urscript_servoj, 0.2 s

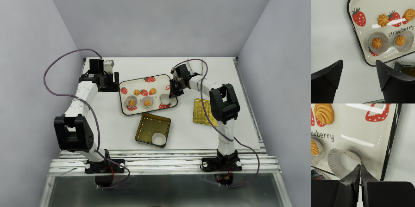R joints 23 123 90 -30 -17 17, 413 -57 39, 27 45 -85, 24 -89 -39, 1. L joints -1 89 76 -42 8 -1, 379 274 170, 56 -16 -81, -9 -99 14, 62. Camera -169 45 952, 50 -1 -86, -1 -100 0
servoj([0.4046, 2.1461, 1.5694, -0.5274, -0.3019, 0.3024]) # right
rq_move(251) # right
servoj([-0.0181, 1.5560, 1.3255, -0.7335, 0.1429, -0.0128]) # left
rq_move(66) # left

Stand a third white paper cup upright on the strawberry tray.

servoj([0.4046, 2.1468, 1.5694, -0.5278, -0.3038, 0.3003]) # right
rq_move(255) # right
servoj([-0.0289, 1.5651, 1.3322, -0.7329, 0.1397, -0.0150]) # left
rq_move(64) # left
